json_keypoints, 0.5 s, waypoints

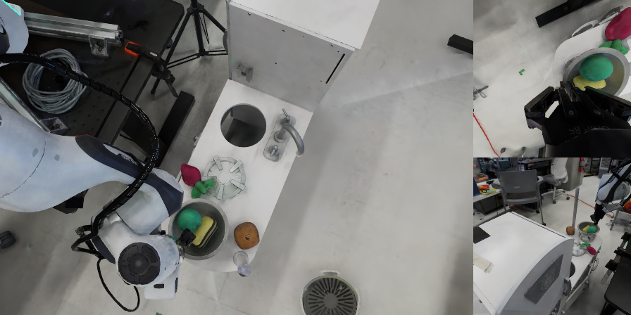R 590 -248 108, 1 1 -100, 29 96 2, 13. Camera 702 -129 1021, -10 19 -98, 89 46 0
{"arm": {"points": [588.6, -249.7, 227.6, 584.8, -263.6, 107.4, 594.4, -232.2, 107.9]}}

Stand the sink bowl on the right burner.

{"arm": {"points": [589.1, -252.0, 226.5, 586.5, -260.9, 106.5, 592.1, -241.7, 106.6]}}
